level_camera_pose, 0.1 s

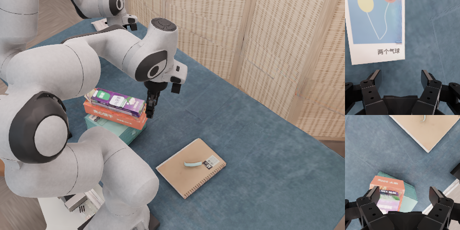R -62 890 750, -13 99 -2, -16 -4 -99, 77. L -217 1083 1191, 9 91 -41, 19 -42 -89, 62. Camera 1131, 0 78 63, 100 -1 0
R484722438487599498484496401077 L446771548509591459519458411062

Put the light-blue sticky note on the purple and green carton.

R500728428481598499497498400070 L446771548509591459518458411062
